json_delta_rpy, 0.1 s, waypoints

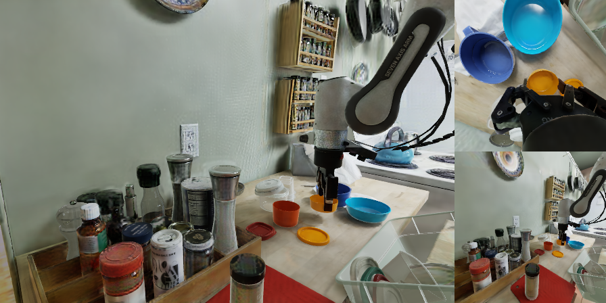R 382 120 46, -1 -2 -100, -63 78 -1, 76. Camera 79 774 332, 73 -66 -20, -67 -74 1

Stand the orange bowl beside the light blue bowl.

{"arm": {"position": {"x": 15.2, "y": -0.4, "z": -22.1}, "rotation": {"roll": 1.2, "pitch": -0.6, "yaw": 1.0}, "grip": 0.41}}
